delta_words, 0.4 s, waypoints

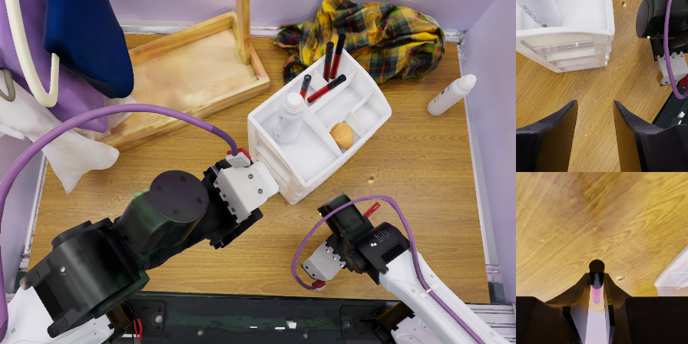R 227 766 61, 8 99 14, -69 -5 72, 13. L -16 514 83, 68 58 44, 54 0 -84, 39. Camera 826, 1 97 24, 100 -1 0

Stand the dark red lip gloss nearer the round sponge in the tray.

R right 6 up 102 away 31 tipaway 17 cw 32 tipleft 24 close 13 L right 0 tipaway 0 close 1
